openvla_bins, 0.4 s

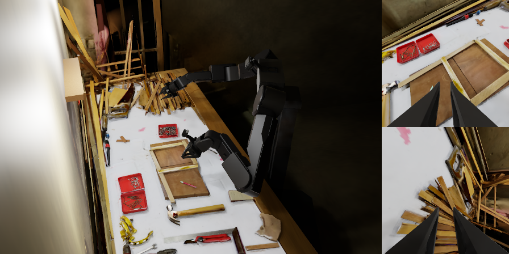R -187 -194 2230, -76 46 46, -52 -85 -2, 28. L -32 138 1718, -72 50 47, 22 -49 85, 19. Camera 1228, 0 -83 -56

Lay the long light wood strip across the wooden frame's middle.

94 155 130 183 95 88 71 160 178 47 135 74 120 51
